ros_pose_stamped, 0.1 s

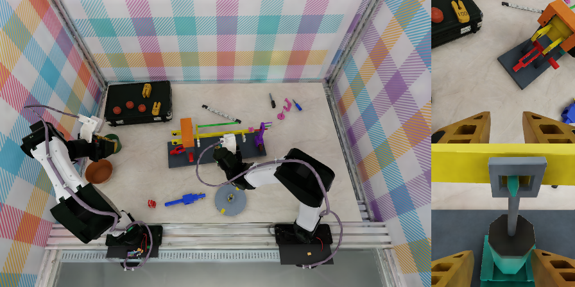R 336 -31 62, 87 14 -48, 16 -99 0, 45. L 257 355 239, 54 -55 -64, -51 -82 27, 24. Camera -163 1 960, 50 1 -87, -1 -100 -1
right_pose: {position: {x: 0.3355, y: -0.0311, z: 0.0623}, orientation: {x: -0.857, y: -0.068, z: -0.509, w: 0.041}}
right_gripper: {position: 0.0454}
left_pose: {position: {x: 0.2575, y: 0.3555, z: 0.2391}, orientation: {x: 0.885, y: -0.197, z: 0.355, w: 0.229}}
left_gripper: {position: 0.0243}

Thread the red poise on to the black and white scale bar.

right_pose: {position: {x: 0.3205, y: -0.0415, z: 0.0741}, orientation: {x: -0.858, y: -0.057, z: -0.510, w: 0.031}}
right_gripper: {position: 0.0465}
